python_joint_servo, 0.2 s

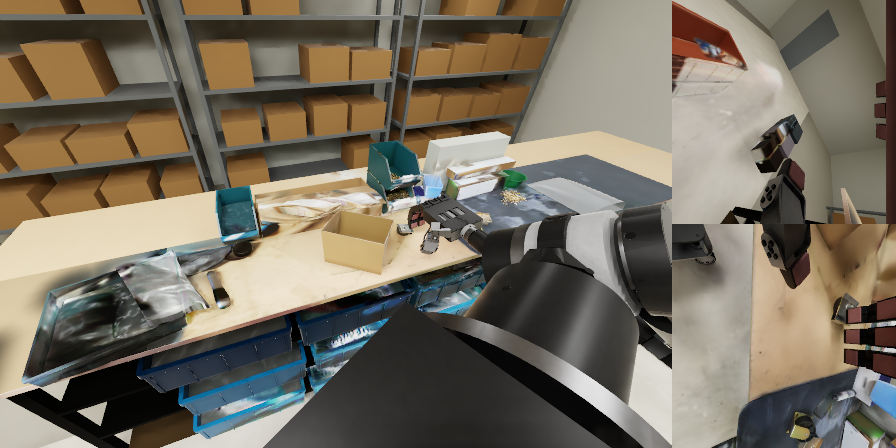R joints 49 -54 -45 -119 12 19 30, 366 -733 52, 75 41 -52, 31 -91 -26, 93, tips -32 88 164, 15 186 207, 10 211 183, 9 231 154. L joints 82 72 141 110 100 -85 124, 404 480 60, 94 -1 -34, -12 -94 -32, 122, tips -34 -91 164, 70 -223 214, 65 -250 189, 62 -267 155. Torso joints 0. Base. Head -44 38. Camera 89 -40 655, 56 -55 -61, -70 -72 1
right.servo_j([0.856, -0.946, -0.781, -2.082, 0.202, 0.324, 0.526])
right.gripper.move(0.093)
right.move_thumb(-0.032, 0.088, 0.164)
right.move_index(0.015, 0.186, 0.207)
right.move_middle(0.010, 0.211, 0.183)
right.move_ring(0.009, 0.231, 0.154)
left.servo_j([1.428, 1.251, 2.460, 1.916, 1.742, -1.487, 2.157])
left.gripper.move(0.122)
left.move_thumb(-0.034, -0.091, 0.164)
left.move_index(0.070, -0.223, 0.214)
left.move_middle(0.065, -0.250, 0.189)
left.move_ring(0.062, -0.267, 0.155)
torso.move(0.000)
base.move(0.000, 0.000, 0.000)
head.move(-0.766, 0.663)

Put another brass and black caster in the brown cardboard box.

right.servo_j([0.877, -0.913, -0.794, -2.081, 0.197, 0.340, 0.514])
right.gripper.move(0.092)
right.move_thumb(-0.032, 0.088, 0.163)
right.move_index(0.014, 0.185, 0.207)
right.move_middle(0.009, 0.211, 0.183)
base.move(0.000, 0.000, 0.001)
head.move(-0.763, 0.663)
